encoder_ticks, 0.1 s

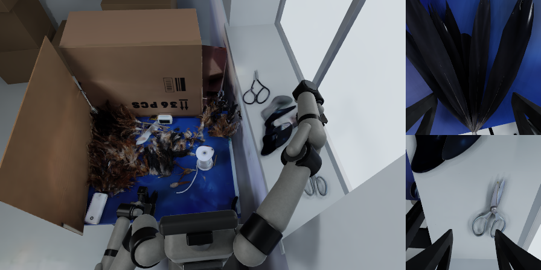R joints -105 39 -115 -41 61 70 -70, 386 -465 415, -9 0 -100, 4 -100 0, 43. L joints 47 50 23 -145 43 69 -1, 242 262 29, 28 -16 -95, -22 -97 9, 78. Camera -136 -5 1282, 53 -4 -85, -9 -100 -1
856,2487,738,1582,2737,2849,1255,43,2583,2613,2311,400,2537,2835,2033,78

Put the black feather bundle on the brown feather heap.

856,2487,738,1582,2737,2849,1255,44,2582,2616,2300,410,2529,2828,2036,37
